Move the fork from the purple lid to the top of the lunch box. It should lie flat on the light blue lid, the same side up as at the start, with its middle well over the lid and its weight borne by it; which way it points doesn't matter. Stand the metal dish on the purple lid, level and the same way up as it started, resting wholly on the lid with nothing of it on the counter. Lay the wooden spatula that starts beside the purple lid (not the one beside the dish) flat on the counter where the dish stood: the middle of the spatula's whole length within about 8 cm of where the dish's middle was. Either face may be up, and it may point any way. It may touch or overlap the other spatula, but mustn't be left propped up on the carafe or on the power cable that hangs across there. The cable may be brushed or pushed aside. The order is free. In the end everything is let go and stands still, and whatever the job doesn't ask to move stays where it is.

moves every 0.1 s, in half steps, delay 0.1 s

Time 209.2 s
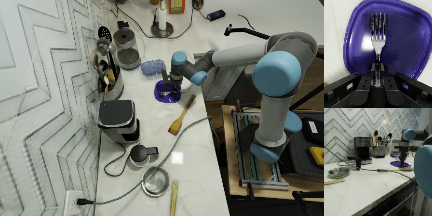C562 R525734402500600500482501598007

R498400503
R498382503
R498388503
R498396503
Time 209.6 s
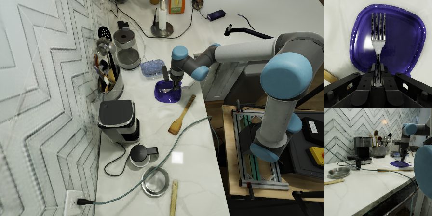C562 R524724402500600499482501598007

R498416503
R499432502
R499454502
R499470502
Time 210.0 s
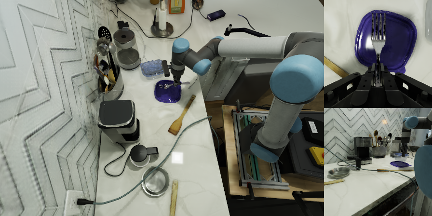C562 R525713402500600499482501598007

R498480503
R498488503
R498490503
R498492503
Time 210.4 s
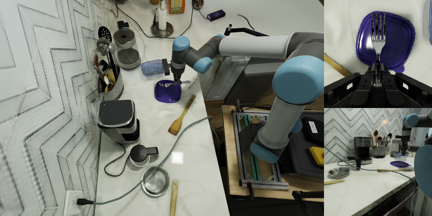C562 R524712402500600499482501598007

R499496502
hold
hold
hold
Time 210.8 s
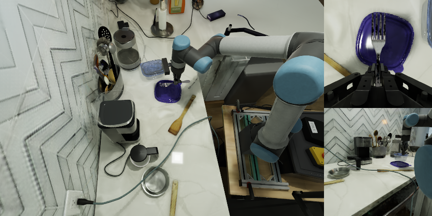C562 R524711402500600500482500598007

hold
R491500511
R482500520
R459498548
R437498572498498499493
R411498602
R391496625499496497493
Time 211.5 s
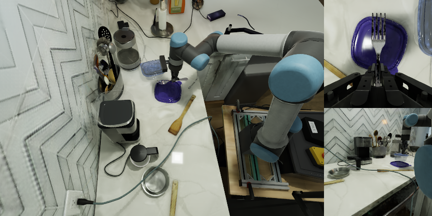C562 R519710409499600500482500598007

R378496641
R371496650499494497493
R378506641
R387514629
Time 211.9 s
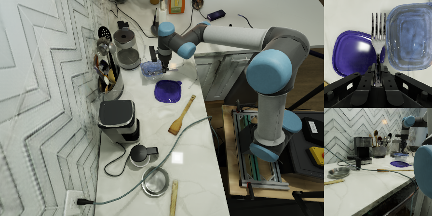C562 R506708423500600500480500598007

R411530602
R434544578
R458550550
R477554529
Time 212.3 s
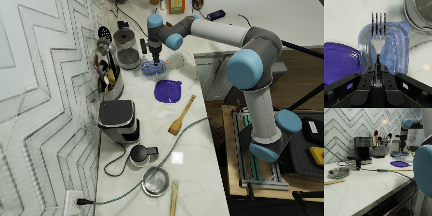C562 R493710438500600500479499598007

R489548515
R496544507
R498532503
R499524502
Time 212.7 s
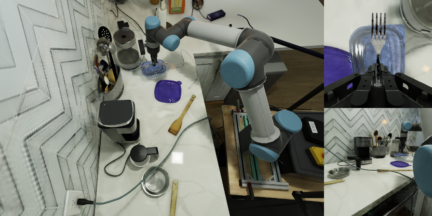C562 R491714439500600500479500598007

R500520500
R503516499
R503516499
R503512499
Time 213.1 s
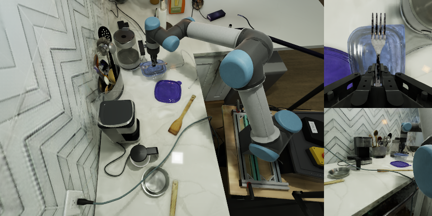C562 R491716440500600500479500598007

R503510499
R501506498
hold
hold
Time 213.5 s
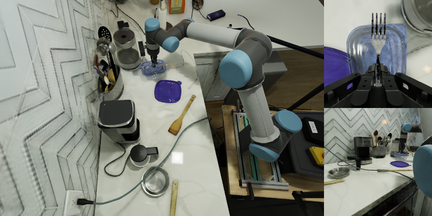C562 R492717439501600500479500598007

hold
hold
hold
R500498500500500500519
R500496500500500500519
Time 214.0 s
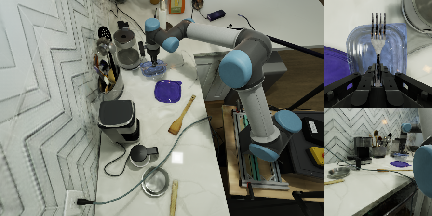C562 R492717439501600500479500598007

R500496500500500500519
R500496500500500500519
R500496500502500501511
hold
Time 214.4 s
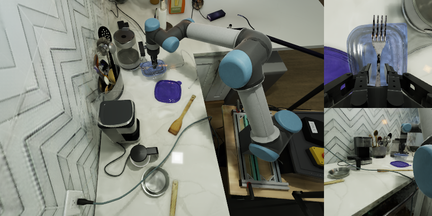C562 R492717439501600500479501598026

hold
R499496502
R497496501
hold
